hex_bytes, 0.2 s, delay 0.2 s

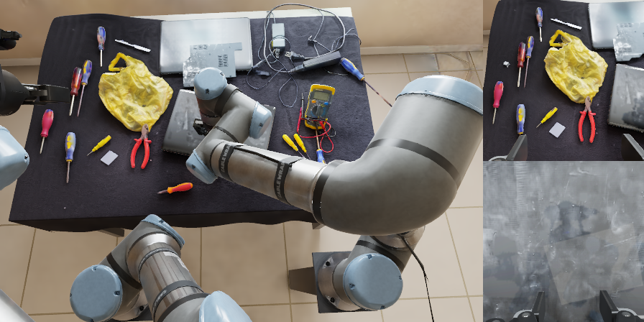R -72 906 410, 0 100 0, 98 0 -21, 56. L -395 539 335, -2 89 46, 100 1 3, 88. Camera 953, 0 94 35, 100 0 0

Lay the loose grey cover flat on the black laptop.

8008007EF8067FC8015B6800800800800800800000
